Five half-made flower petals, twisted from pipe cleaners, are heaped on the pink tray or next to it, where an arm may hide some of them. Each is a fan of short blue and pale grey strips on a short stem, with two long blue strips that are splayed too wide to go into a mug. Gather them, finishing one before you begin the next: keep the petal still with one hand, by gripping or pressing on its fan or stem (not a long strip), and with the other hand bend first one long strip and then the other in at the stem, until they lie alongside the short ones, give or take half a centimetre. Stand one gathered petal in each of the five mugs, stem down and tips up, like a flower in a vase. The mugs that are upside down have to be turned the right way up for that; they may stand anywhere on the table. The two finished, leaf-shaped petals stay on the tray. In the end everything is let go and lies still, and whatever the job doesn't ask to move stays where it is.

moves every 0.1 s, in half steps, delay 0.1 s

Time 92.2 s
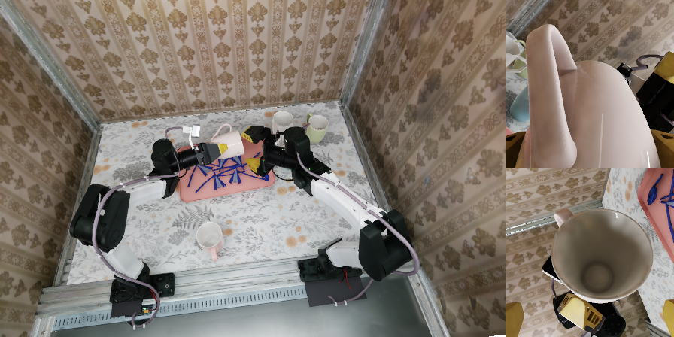C558 R490674382416524548510595470092 L476682387593494536518422440075

R474506533502508500500 L500504500
R474502533504508502500
R472500533506508503500
R472500533505508505500
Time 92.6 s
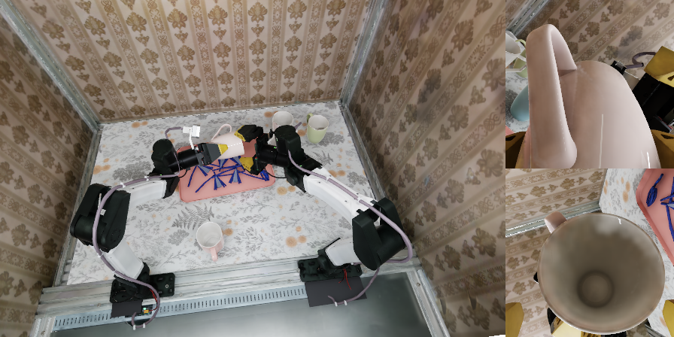C558 R485677385416526548512594469092 L476682387593494536518422440075

R474502533504508502500
R478502530504508502500
R485498526504506502500
R489500523504506502500
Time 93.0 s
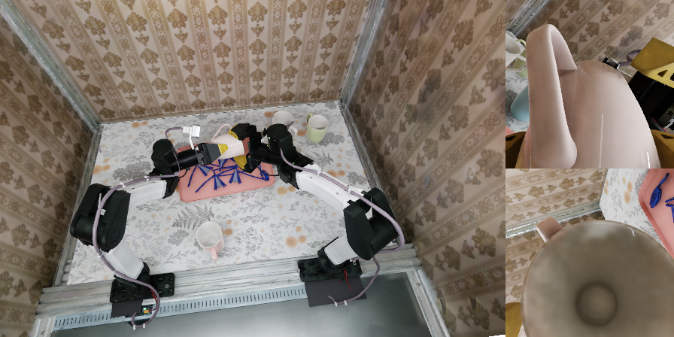C558 R480678387416526548512594469092 L476682387593494536518422440075

R490504521502506502500
R490508519502506502500
R492510515500506500500
R494512513500506500500
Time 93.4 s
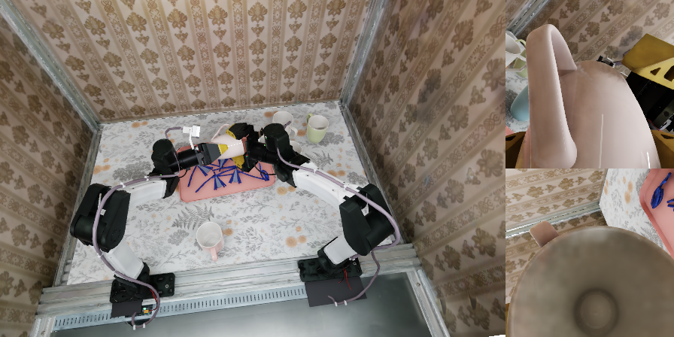C558 R478679389416526547512594468092 L476682387593494536518422440075

R496510514500506500500
R498508514500506500500
R500504514502506500500
R503502512502506502500
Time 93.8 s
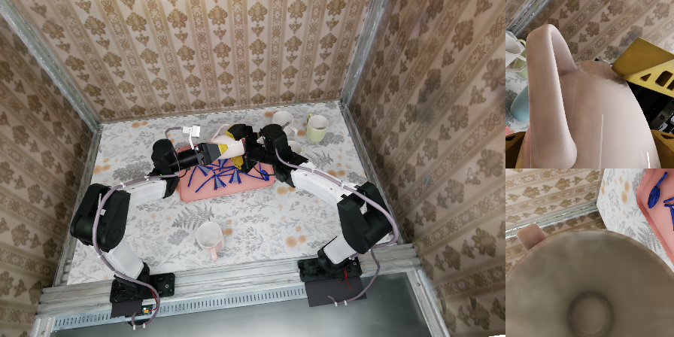C558 R478681389416527547512594467092 L476682387593494536518422440075

R503502512502506502500
R503502512502506502500
R501504510
R503506508
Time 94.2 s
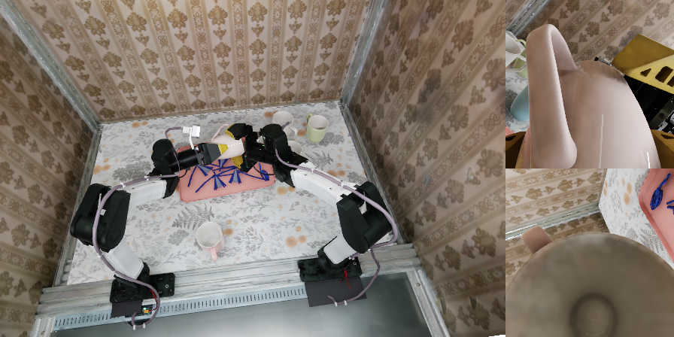C558 R477680390416526548511594468092 L476682387593494536518422440075

R502504504
R502504500
R502504500
R502506498
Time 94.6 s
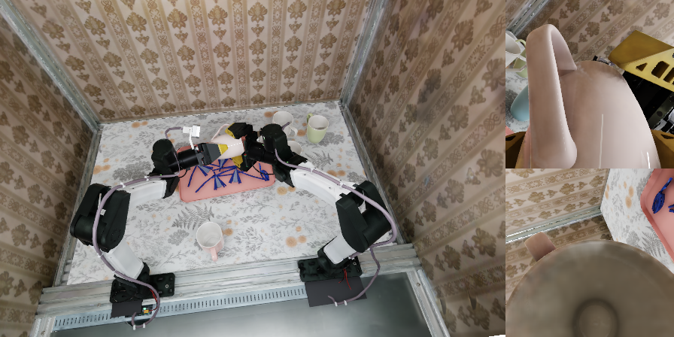C558 R478680390417526550510594468092 L476682387593494536518422440075

R502506498
R502506498
R500506498
R500506498
R502506498
R502506498
R500506498
R500504498
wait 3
R500502498500500498460
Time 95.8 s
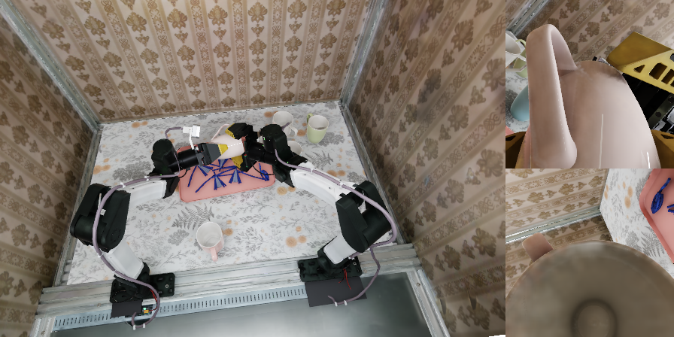C558 R478681390417526550510594468092 L476682387593494536518422440075

R500502500500500498460
R500500500500500500460
R500500500500500500460
R500500500500500500460
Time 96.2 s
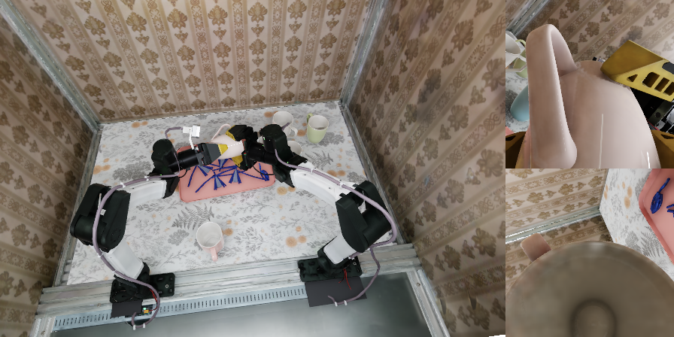C558 R478681390417526550510594468080 L476682387593494536518422440075

hold
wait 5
L500502500500500500519
R500498500 L500504500500500500519
R500496500 L500504500500500500517
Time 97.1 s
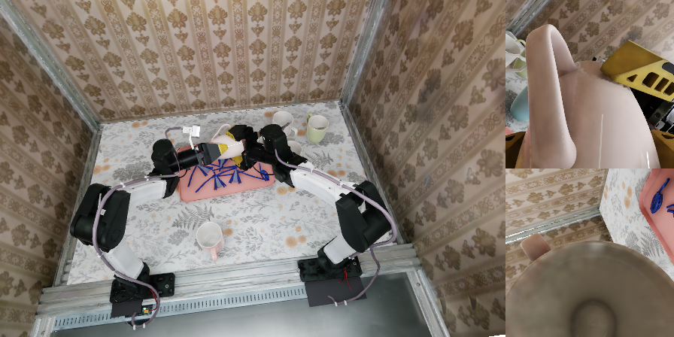C558 R478682390417527549511594467080 L476682387593494536518422439084

R498482502 L500512500
R498476502506500503490 L494512499
R498476502506500503490 L488512497
R504476504506500503490 L475514491
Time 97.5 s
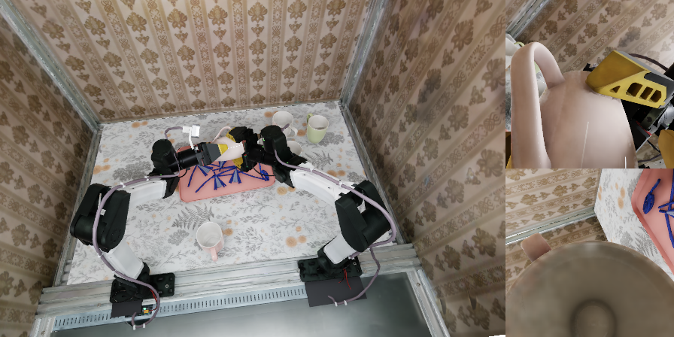C558 R478683390418529549512593465080 L476682387593493536518423439093

R507474507508500503490 L459512485
R521470510510500501490 L442512481496498504500
R533468512512500497490 L432504476
R553468512518500488490 L436502480495500507500
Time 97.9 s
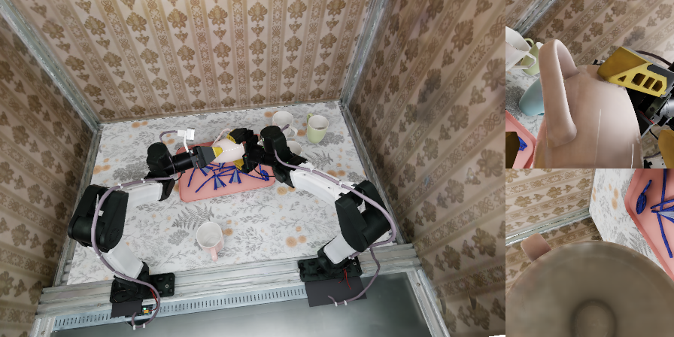C558 R479685390419532549514592463080 L470685386593495538520422441093

R566466506520498480490 L445510490490498513500
R573458494526496471490 L467530508480496520500
R576448487528492465490 L483548524471494527500
R582444489531492461490 L498554538468490531460
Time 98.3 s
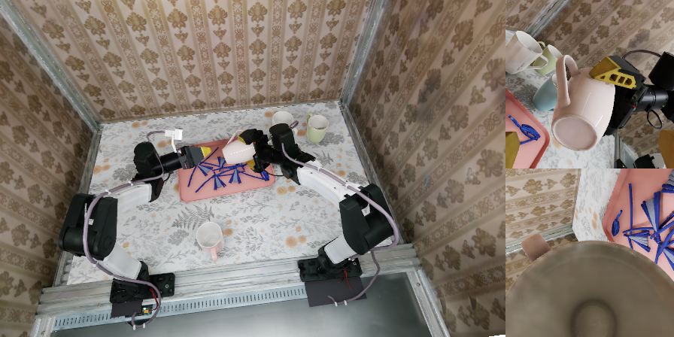C558 R490691392426544551527589463080 L462685386592500540525422443093

R589442496533494460490 L500552548468488535460
R568438502530494469490 L502550536472488529460
R570436502530494471490 L502562530470488531470
R574436505530494471490 L507576525466490532481
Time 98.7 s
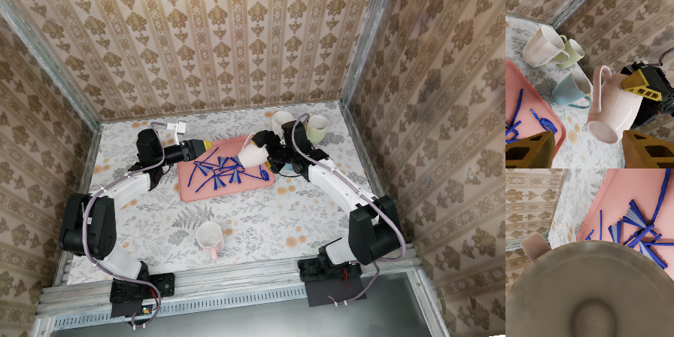C558 R503691391436556552546583468080 L462687392589514544536421451037

R582434506530496471490 L507572525468490533495
R588430508530496471490 L505568523470490535500
R588430508530494469490 L502566514472492535500
R590432508528494467490 L503566512472492537500
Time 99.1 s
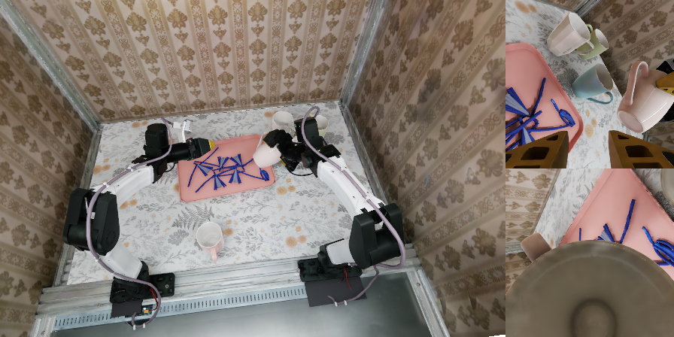C558 R516691392445563555559576472080 L463693396584529546549422461025

R562436503525492477490 L499556506477496527500
R560438501525492477490 L498556502476496529500
R568438500525492475490 L498558502474496531500
R586434504528494471490 L502558504474496533500
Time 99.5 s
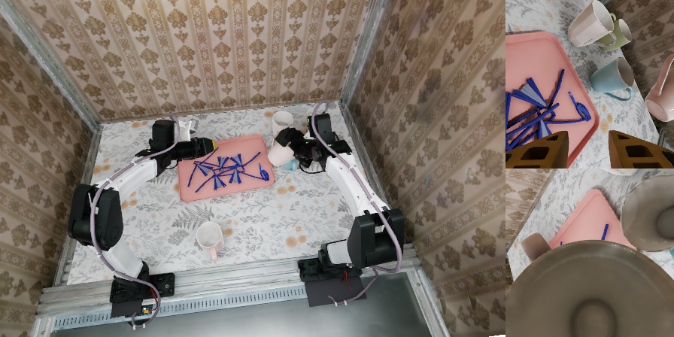C558 R527691393454568557569568475080 L463698398578543546559426468025

R564432505527494477490 L500548498479498528500
R562432503525492475490 L499552494478496530500
R566436504525492473490 L496556496476496531500
R584436506526494469490 L500556500474496533500
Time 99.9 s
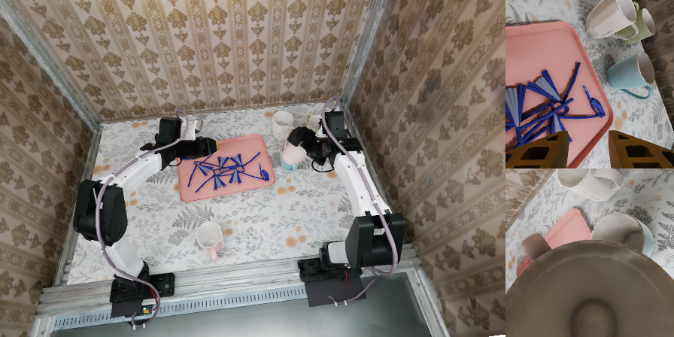C558 R539689395462571559578559478080 L464702400572554544568431474025

R564440505523494475490 L496548498479498528500
R562444505523494473490 L495552493476498529500
R568450508524492469490 L493556491474496533500
R577454511524494467490 L496554496474496535500
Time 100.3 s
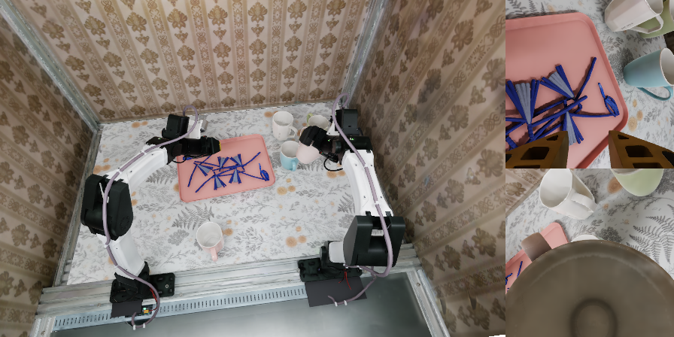C558 R550688396471573562585550481080 L465705402564564542575437480025

R580470519525496461490 L495560491471498539500
R571488526525494459490 L491564487469498543500
R557494529524494463490 L488560482471498539500
R550516536524496463490 L485558476471498539500
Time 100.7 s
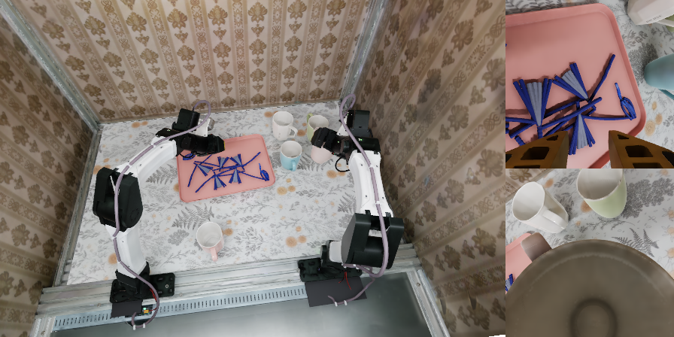C558 R561690397483574565592536483080 L466710404554575538584447486025

R545528544524498463490 L481554472471500539500
R544536551526498463490 L481552474471500541500
R542540557528498463490 L479550469471502543500
R539536561530498463490 L476552461469504545500
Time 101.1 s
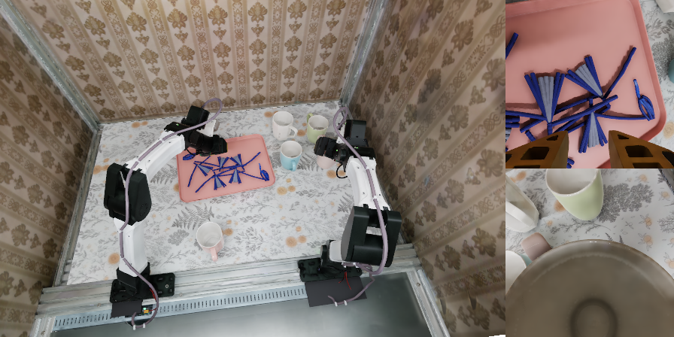C558 R567702399493574566596522485080 L467713405543584533590458490025

R537528563532500464490 L473552457469504543500
R533524562532500467490 L469554454466504546500
R527516562532498471490 L467554452466504546500
R520504557531498475490 L467548454469506543500
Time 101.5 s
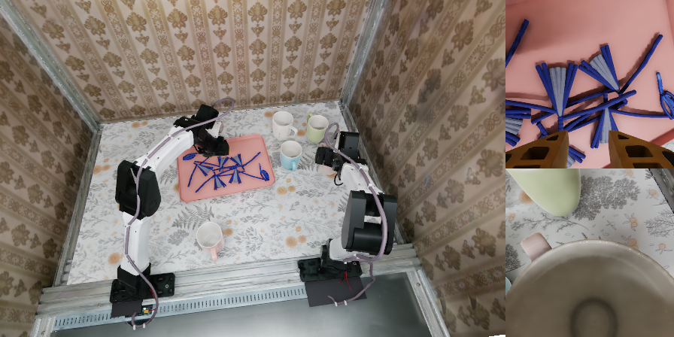C558 R572717402503573568599509486080 L466717404530592527596471492025

R514496550530498481490 L468552450467506540500
R509488543528498485490 L467552452468506536500
R508486539525498489490 L469552456470504535500
R506480535523498491490 L471544456472504529500
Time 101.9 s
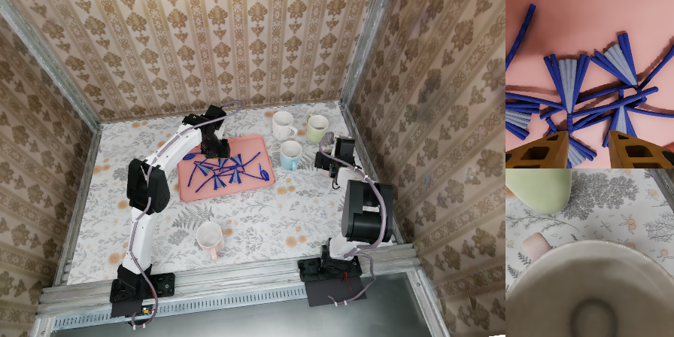C558 R573724405507570571599503487080 L466721403519596520598483492025

R505484527517498494490 L471540456475504525500
R504490521513498493490 L474534461477504522500
R502494518511498495490 L476536463477504522500
R502498514509498495490 L478538465477504522500
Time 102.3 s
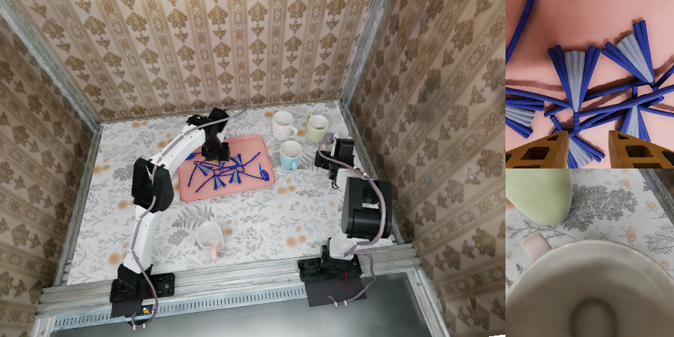C558 R574724407508566575599503487080 L465724402513598516599488493025

R503498510507498495490 L478536463478504520500
R501502508504498496490 L478534461478504518500
R501504506 L480532463478504518500
R501504506 L480530463480504518500
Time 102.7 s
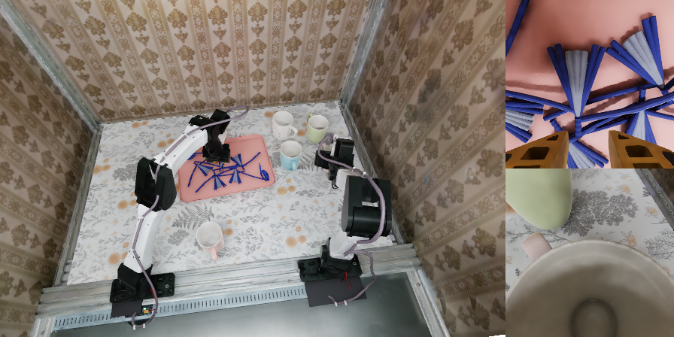C558 R574724408508564577599502487080 L464727402511598514599490493025

R502504504 L480528463480504516500
R502504502 L478524461480504516500
R500504500 L478522463480504516500
R500504500 L478522463480504516500
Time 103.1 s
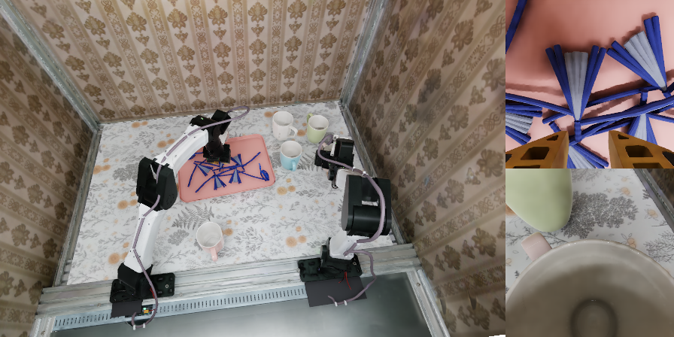C558 R574724409508563577599502488080 L465728402511599513599490493025

R500504500 L480522463480504516500
L480518463482504514500
L484512468485504510500
R500504498 L487504476489502507500
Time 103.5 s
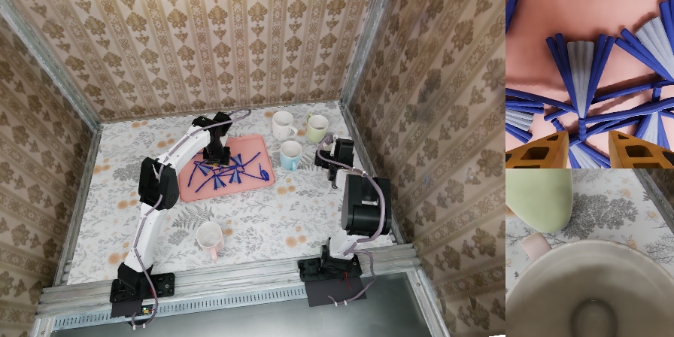C558 R574724409508563578599502488080 L463730400507599508599494492025

R500504498 L490502483493500505500
R500504498 L493500491
L496500496
R500504498
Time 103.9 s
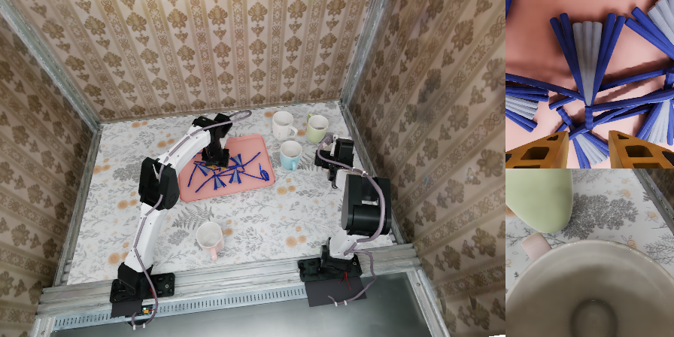C558 R574724409508562578599502488080 L462730398504600505600497491025

R500504498
R500504498
R500504498
R500504498
R500504498
R500504498
hold
hold
R500504498
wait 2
R500504498
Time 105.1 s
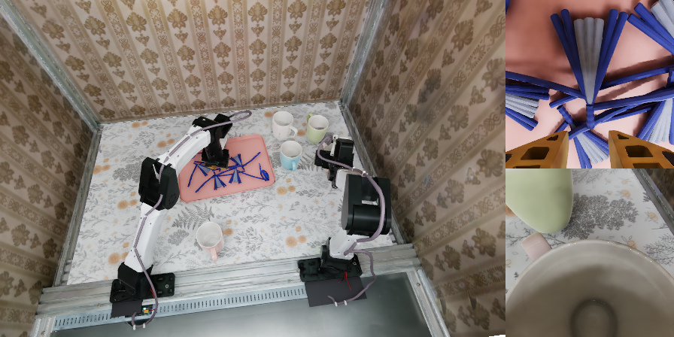C558 R574724409508562578599501488080 L462731397503600504600497491025

R500504498
L502498502
R500504498 L504500502
L504502504
L504508504500500500500
L503514506
R500502498 L503514506
L503518506498500500500
L505524509
L505524509
L505524509
L505516511
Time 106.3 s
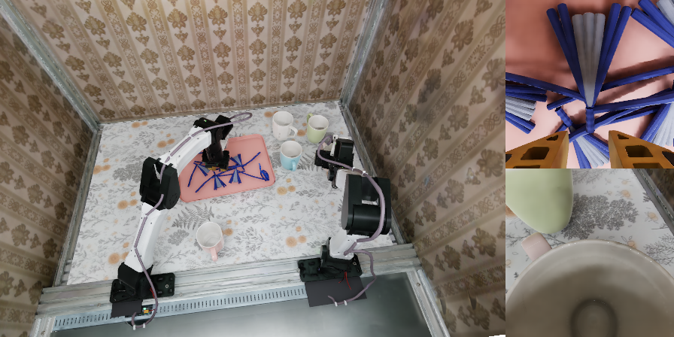C558 R574724409508562578599501488080 L462733397503600503600498491025

L505512511
L505512511
L505512509
L505510509
L505504509
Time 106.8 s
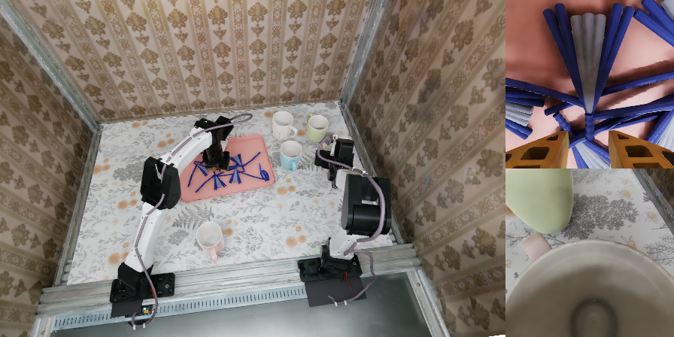C558 R574724409508562578599501488080 L462734397502600502600498491025

L503498508
L503494506
L502494502
hold
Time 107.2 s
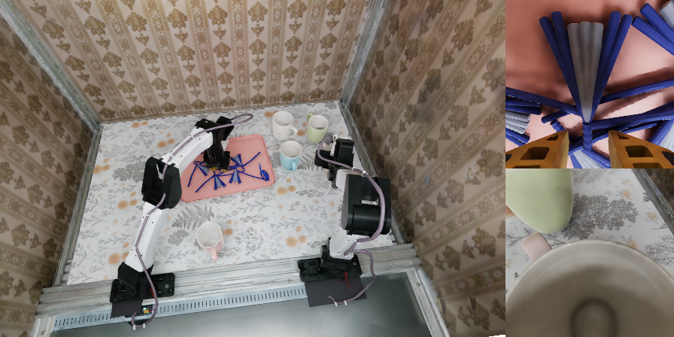C558 R574724409508562578599501488080 L462735398503600503600497491025

hold
hold
hold
R500502498500502500514 L500498500498498500476
R500502498500500500514 L500498500498498500476
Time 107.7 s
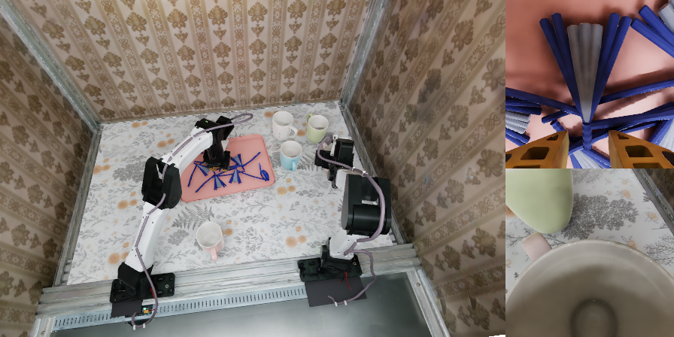C558 R574724409508562578599501488080 L462735398503600503600497491016

R500502498500500500512 L498500498498500502493
R499484510508500499500 L495506489
R498472516514500500500 L493508487494500503500
R498472516514500500500 L493508489494500503500
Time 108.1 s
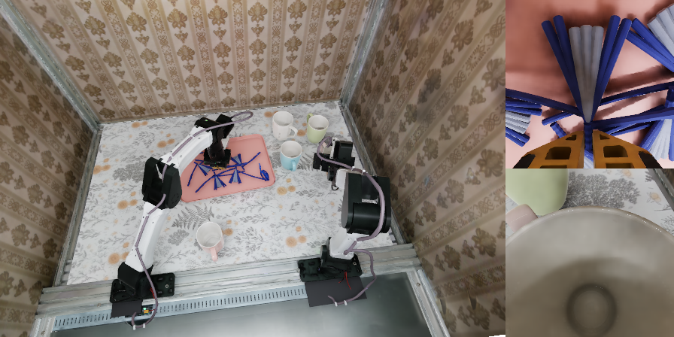C558 R574728407509567573599501487092 L463733399504600505600497491003

R498472516514500500500 L495508491
R498474514514500500500 L497506494
R497474506510500499500
R498476498508500501500
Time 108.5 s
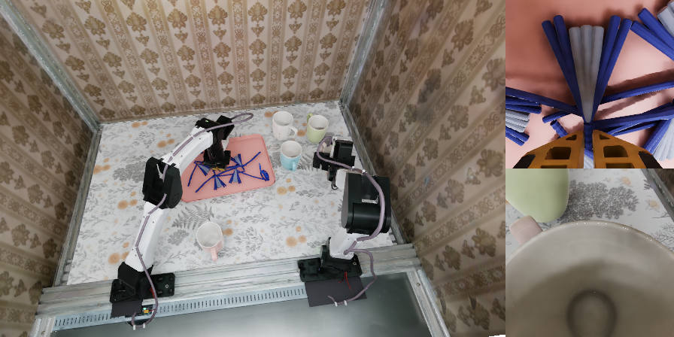C558 R574727408509565575599500488092 L463735398503600503600497491003

R496468483 L500492498500500500498
R495462471 L500488498502500498498
R493454453 L500474498504500496498
R490454434 L500462500509500495498
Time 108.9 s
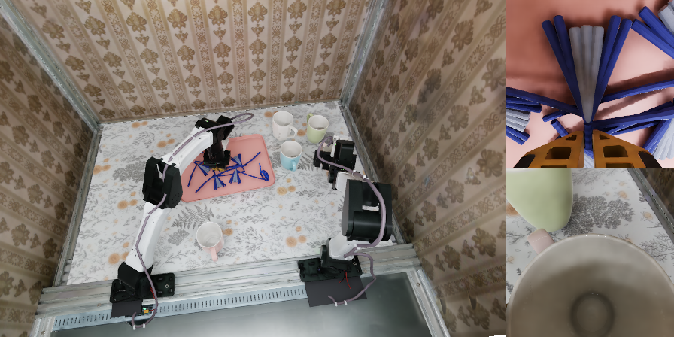C558 R574721407509561579599500488092 L462735398503600503600498491003

R481460421494496503500 L500446498513502491498
R472466416491490505500 L502432496520504488498
R457480422491480507500 L506420497526508481498
R442490429493470509500 L515414506537512472498
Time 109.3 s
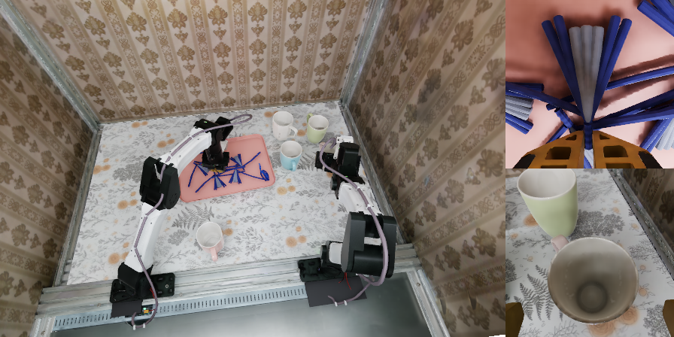C558 R572709398509556583599501489092 L461733395502600502600498491003

R424504441495458511500 L523414513544518465498
R413510452498450514500 L530418518549522459498
R406508461502446514500 L534422522553524458498
R401502464506444515500 L533426524555526456498
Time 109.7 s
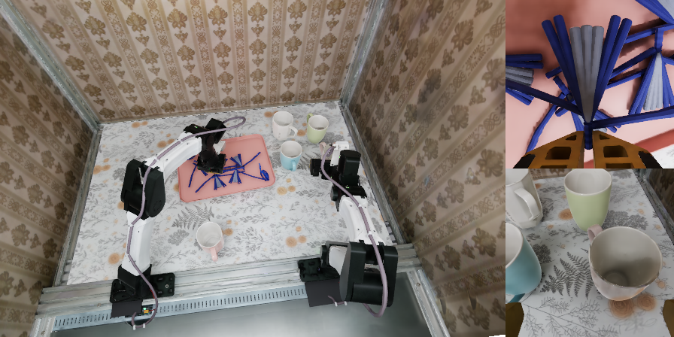C558 R563706390494553585600505505092 L461727390513598511598488485003

R401494466512442516500 L531424524556526454498
R401484468516442516500 L529418526558526454498
R403476471520442514500 L527412525560528455498
R401470472522442515500 L528408521562528455498
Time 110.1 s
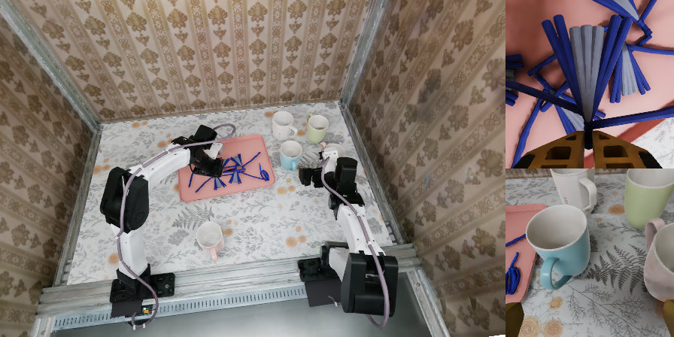C558 R550707385469549582595511529092 L462725387530593522593476473003

R403466473524442515500 L528404515562530455498
R405466471524442515500 L527402511564530455498
R407464471526442515500 L527398509564530455498
R407466469526442517500 L525398507565530457498
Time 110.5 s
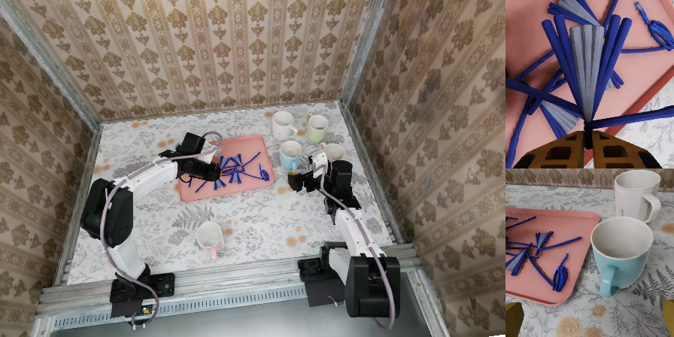C558 R537704382446538575584513553092 L464721384548582532585467459003

R407470469524442517500 L524394505565530457498
R409472467524442515500 L522394501565532457498
R409470465524444515500 L520392498565532457498
R412468464526444515500 L521390494567532458498
